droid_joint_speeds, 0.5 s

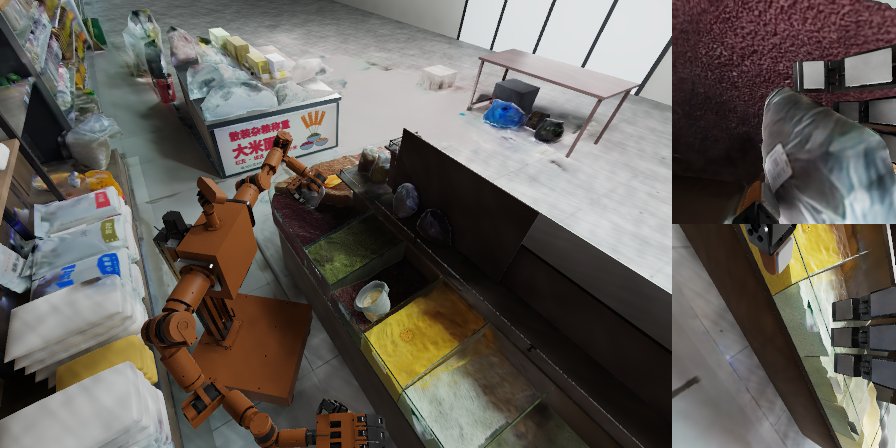R joints 120 -70 -67 -74 -89 -37 109, 684 -486 244, 9 28 -96, -79 61 10, 81, tips -132 -43 139, -182 -132 129, -161 -164 127, -137 -191 114. L joints -117 4 -39 110 -56 -122 10, 216 810 185, 68 -4 -73, -73 -12 -67, 54, tips -127 39 143, -181 148 121, -148 169 118, -67 136 105. Torso joints 512. Base. Head 50 38. Camera 668 -811 1517, -13 71 -69, 98 18 0

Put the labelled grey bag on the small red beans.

[0.00, 0.00, 0.00, 0.00, 0.00, 0.00, 0.00, 0.29, 0.000, 0.000, 0.000, 0.000, 0.000, 0.000, 0.000, 0.000, 0.000, 0.000, 0.000, 0.000, 0.08, -0.36, 0.60, 0.01, 0.33, 0.05, -0.67, 0.61, 0.000, -0.002, 0.001, 0.000, 0.000, 0.000, 0.000, 0.000, 0.000, -0.002, 0.002, 0.001, 0.000, 0.000, 0.000, 0.000, 0.00, 0.00]
